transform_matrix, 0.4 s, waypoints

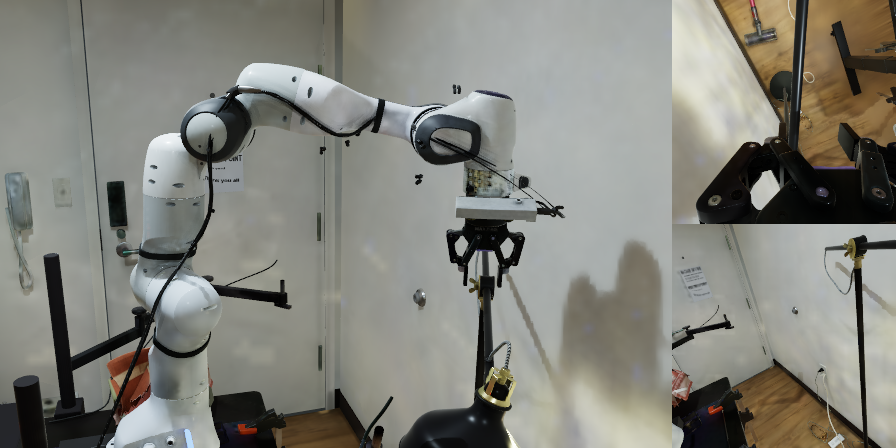R 556 -172 422, -1 0 -100, -91 42 1, 58. Camera -24 -1216 850, 26 93 -26, 96 -27 0
matrix: -0.422 -0.906 -0.006 0.556 -0.906 0.422 0.001 -0.172 0.001 0.006 -1.000 0.422; gripper: 0.058

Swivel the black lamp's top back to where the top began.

matrix: -0.455 -0.890 -0.003 0.570 -0.890 0.455 0.000 -0.170 0.001 0.003 -1.000 0.388
